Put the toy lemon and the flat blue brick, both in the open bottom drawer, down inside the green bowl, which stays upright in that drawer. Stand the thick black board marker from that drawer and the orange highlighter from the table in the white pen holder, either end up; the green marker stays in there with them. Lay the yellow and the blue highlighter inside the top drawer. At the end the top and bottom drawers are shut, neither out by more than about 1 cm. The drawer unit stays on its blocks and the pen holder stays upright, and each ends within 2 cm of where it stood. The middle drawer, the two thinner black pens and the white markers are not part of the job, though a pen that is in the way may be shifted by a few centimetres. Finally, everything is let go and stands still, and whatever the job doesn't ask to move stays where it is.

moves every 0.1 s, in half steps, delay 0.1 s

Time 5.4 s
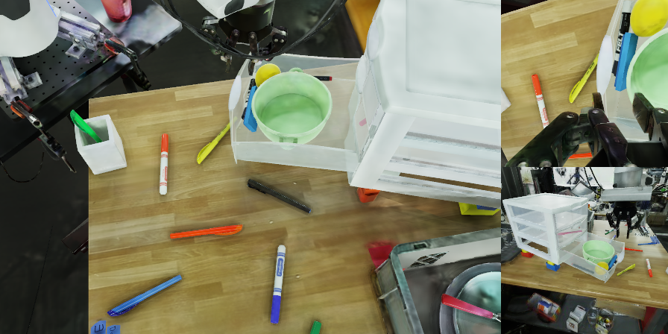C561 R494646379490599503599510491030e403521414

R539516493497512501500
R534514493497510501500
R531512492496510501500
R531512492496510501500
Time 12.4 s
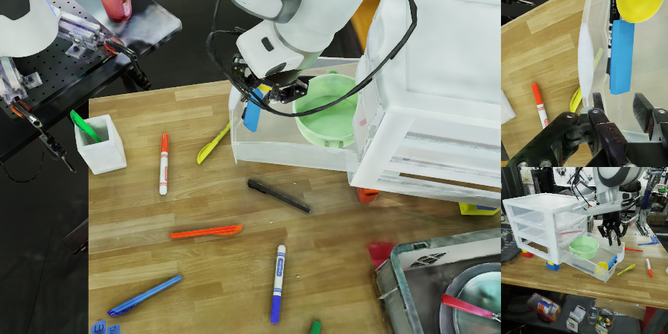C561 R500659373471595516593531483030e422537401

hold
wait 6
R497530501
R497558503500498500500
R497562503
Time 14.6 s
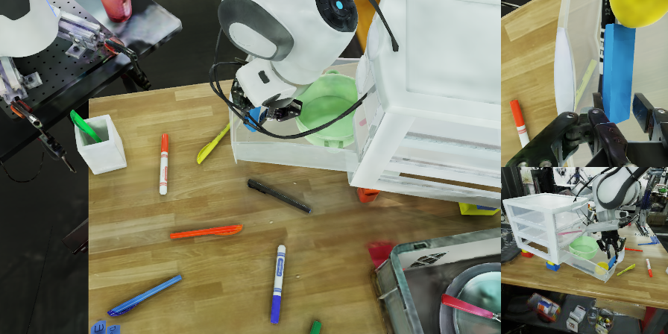C561 R499677375471594519593532483030e427545397

R497508486492496497500
R497506486492496497500
R501506485494496498500
R504502489494498500500
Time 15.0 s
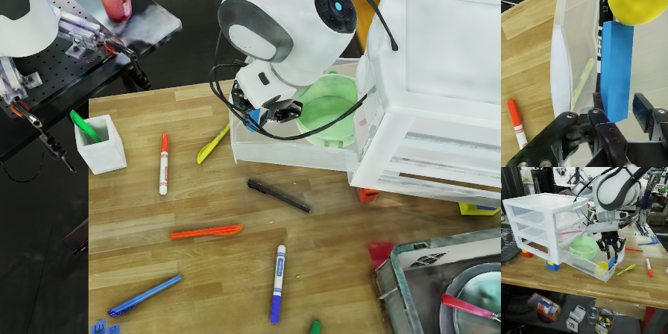C561 R500678374472594518594531484030e427545397

R511498493496498501490
R517494493496498501490
R517494495496498501472
R512496496497498501480
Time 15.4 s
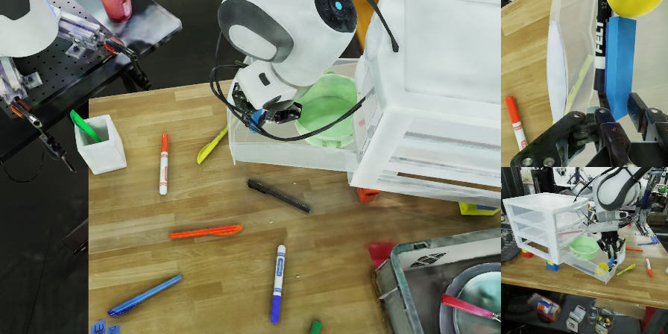C561 R501677373472595517594530484019e427545397

R508498496497498501481
R505500498497500501489
R504500499499500502491
R504500499499500502491
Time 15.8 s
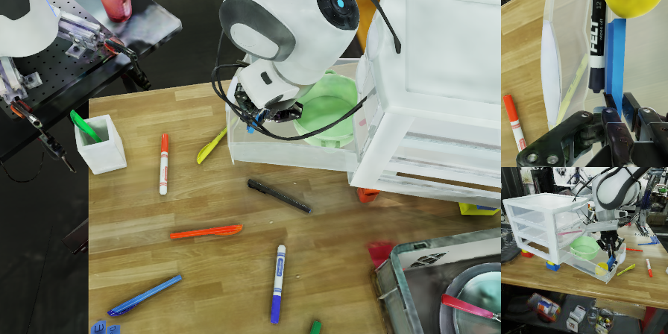C561 R501677373473595517594530484010e427545397

R504500499499500502491
R504500499
R503502499
hold
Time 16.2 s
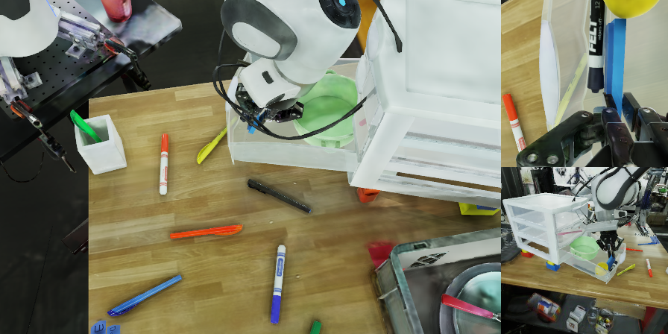C561 R501677373472595516594530484010e427545398

hold
hold
hold
hold
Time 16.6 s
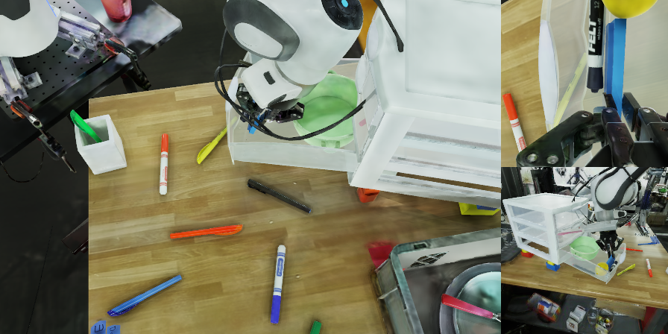C561 R502677373472595516594531484010e428545398

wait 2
R500466500
R500432500
R497386503498500495491
R492346505496500492491
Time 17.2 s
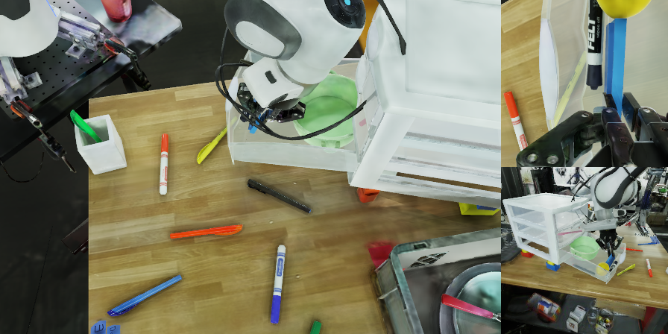C561 R502674372472595516594531484010e427544398

R479356516491496478491
R465382528488494464491
R456424535483492453491
R448456539480490448491
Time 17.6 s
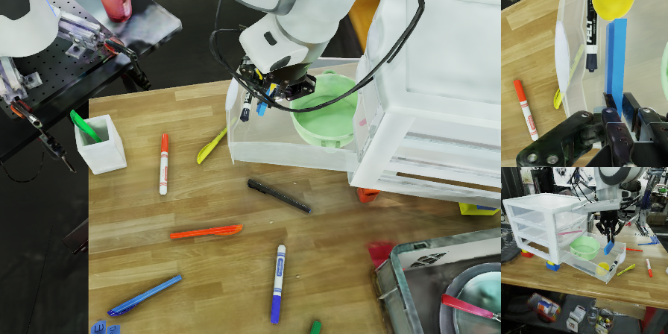C561 R506655371485598510597516482010e418533404

R470466530481494446491
R495466519481496446491
R527464508483502452491
R547464500487504459491
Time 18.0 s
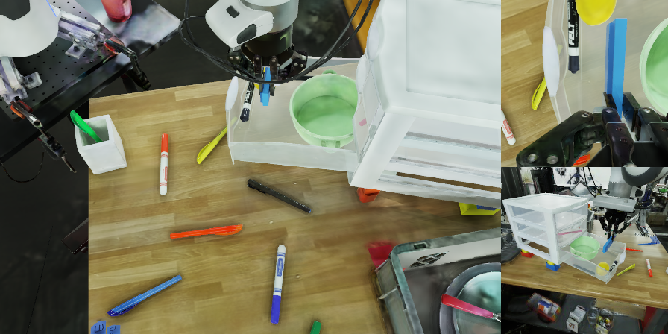C561 R508652373511599499598489483010e409524410

R563466495489508464491
R550474497494508475491
R551492499494516476491
R554506498494520476491
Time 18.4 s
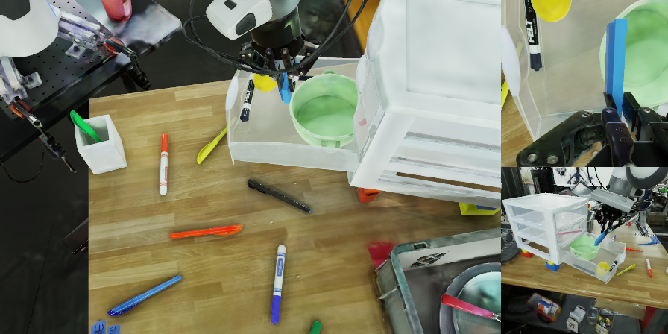C561 R516648371525597495595475480010e408524411

R558514498494522476491
R548516496494518481491
R537520496495516485491
R529518496494516487491
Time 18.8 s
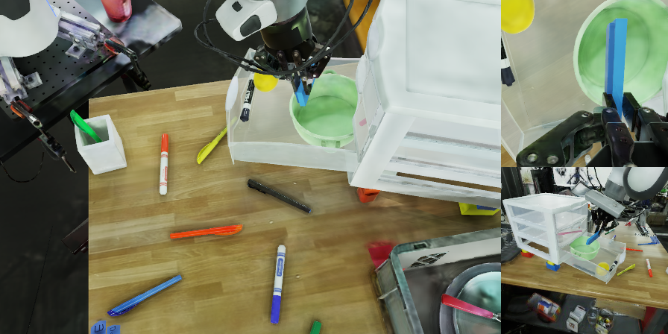C561 R523650371532594490589466471010e412526411

R522516497496516488491
R519514500496514488491
R517512500497512490491
R517510500497510490491
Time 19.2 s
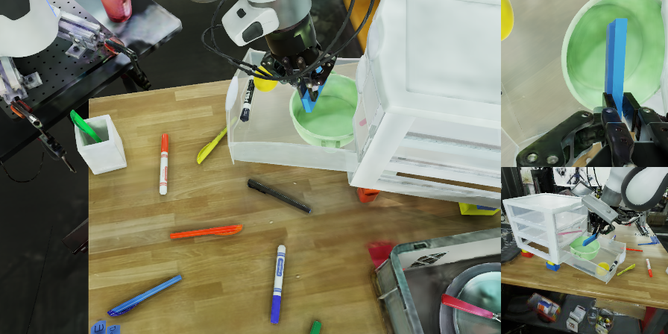C561 R526654370535593486585462464010e416528411

R516510502497510490491
R515508501495510490491
R510504502496506492491
R507498505498502493491
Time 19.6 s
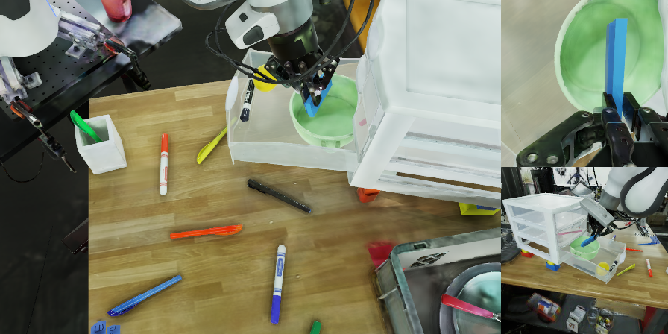C561 R527656369536592483583460461010e418530412

R505494504
R504492501
R503492503
R501494503
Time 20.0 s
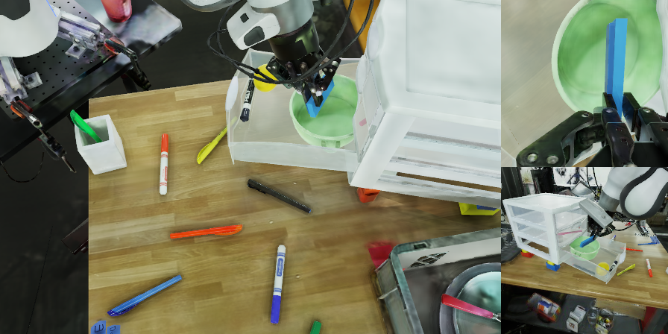C561 R528656370537591483582459460010e419530412

R497496503
R495498502
R493500502
R493500502
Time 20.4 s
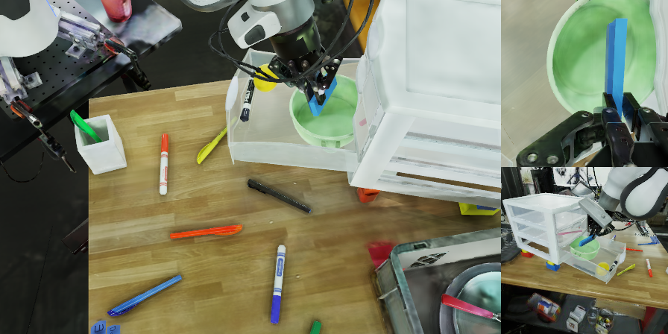C561 R529655370539591482581458461010e419530412

R493500502
R494498504
R496498505
R499496504
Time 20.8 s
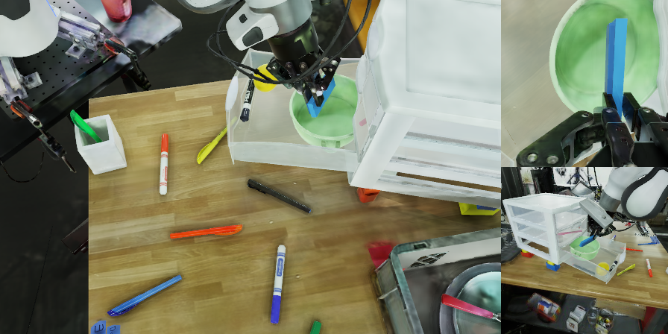C561 R528656369539591482581458460010e419530412

R499496504
R499494502
R497496501
R497496501
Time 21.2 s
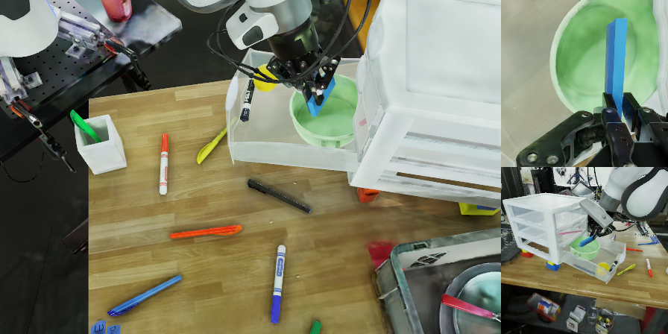C561 R528656370539590482581457461010e419530412

hold
hold
hold
hold
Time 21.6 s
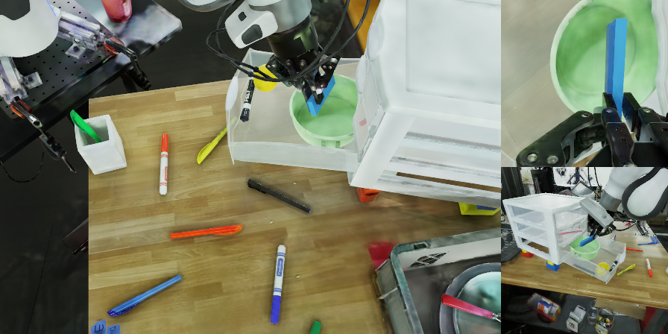C561 R528655370539590482581457460010e419530412

hold
R504524495
R510548491499502502491
R515562486
R525568484
R535560481
R541552481
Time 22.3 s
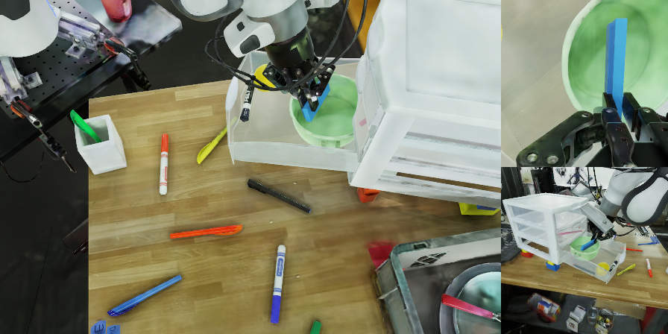C561 R527662370537591483582459460010e421532411

R540538483
R538530484
R533520486
R528514487
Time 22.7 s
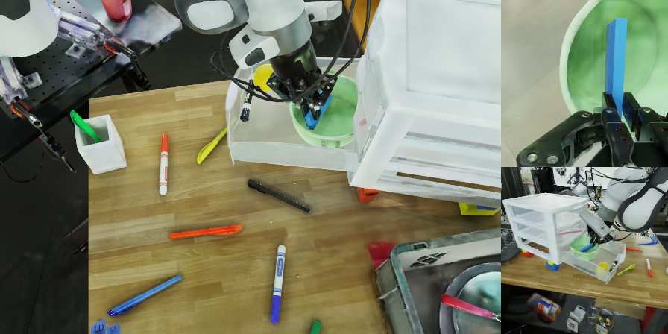C561 R529666369537591483582460459010e424535410

R526512488495500496514
R523510489497500497512
R522510491496500499512
R522510491
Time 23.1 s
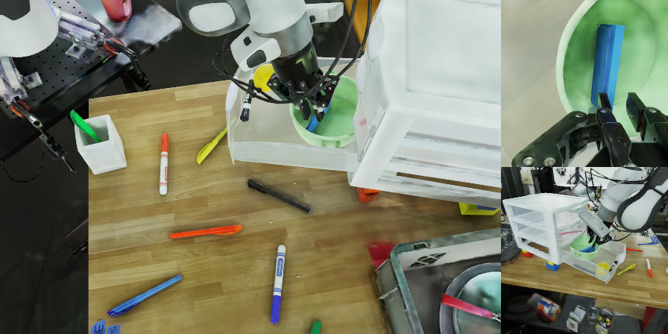C561 R529667368537591483582459460020e425536410

R520510492
R515510495
R500500500
R500500500
